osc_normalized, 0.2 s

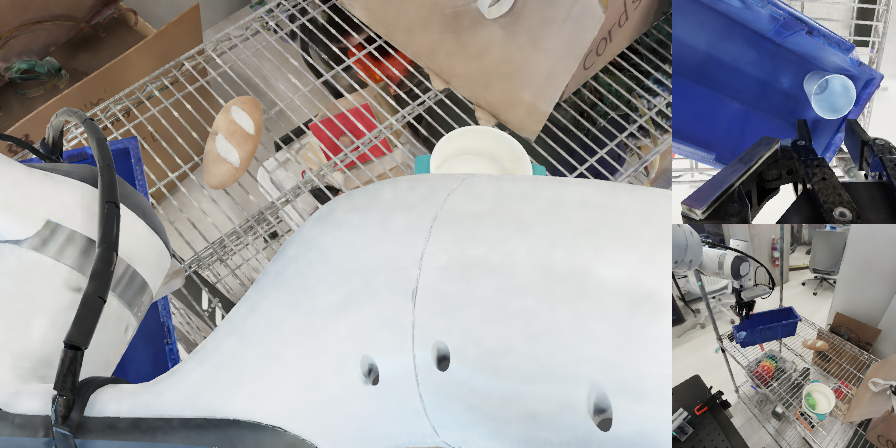R 626 380 162, -12 -2 -99, -99 -12 12, 32. Camera 337 332 855, 38 -28 -88, -60 -80 0

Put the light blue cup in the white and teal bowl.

[-0.003, -0.018, -0.077, 0.000, 0.000, 0.000, 0.27]
